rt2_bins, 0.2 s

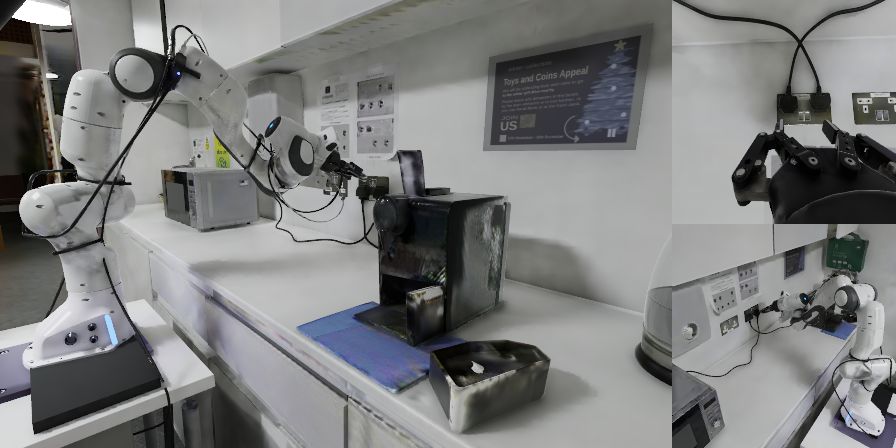R 727 -145 250, 90 0 -43, 1 100 2, 68. Camera -94 -1029 327, 63 76 -19, 77 -64 0

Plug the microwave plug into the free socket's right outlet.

0 129 129 128 129 127 128 57
